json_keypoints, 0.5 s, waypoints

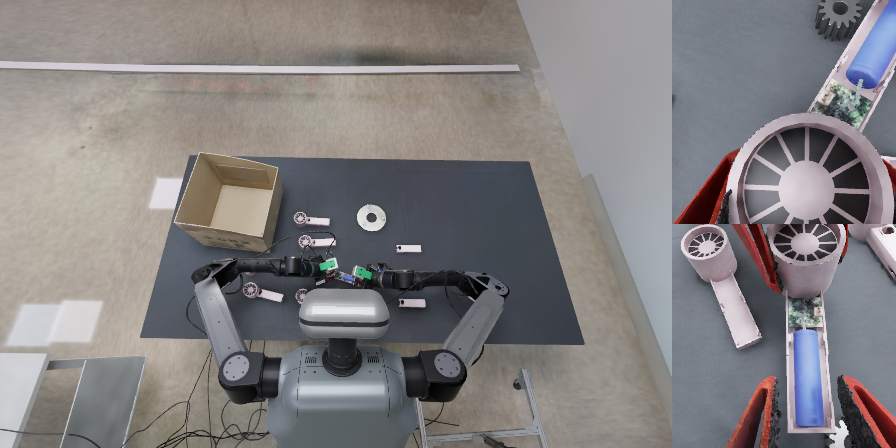R 311 -70 122, 19 68 -71, 96 -29 -2, 33. L 350 37 90, 14 -55 -82, -97 -24 0, 57. Camera 73 28 1246, 39 -2 -92, -1 -100 2
{"right": {"points": [288.4, -151.9, 207.1, 286.1, -62.5, 122.8, 336.7, -77.9, 121.7]}, "left": {"points": [333.2, 103.2, 189.1, 312.6, 27.6, 90.3, 387.7, 46.5, 90.6]}}

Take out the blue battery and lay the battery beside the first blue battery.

{"right": {"points": [290.4, -144.5, 209.6, 289.6, -55.1, 125.3, 339.8, -70.4, 124.9]}, "left": {"points": [331.4, 102.7, 189.7, 330.5, 32.1, 90.9, 366.2, 41.1, 91.1]}}
